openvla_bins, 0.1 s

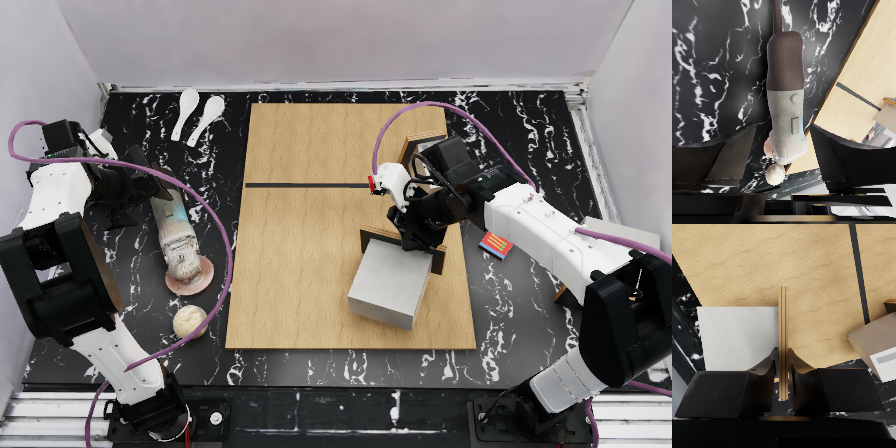R 126 27 959, -55 26 80, 36 -79 50, 13. L -357 -34 1025, 21 2 98, 83 -54 -16, 86. Camera 953, 0 -51 -86

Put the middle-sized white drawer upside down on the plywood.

124 129 130 127 125 123 0 128 128 128 128 128 128 241
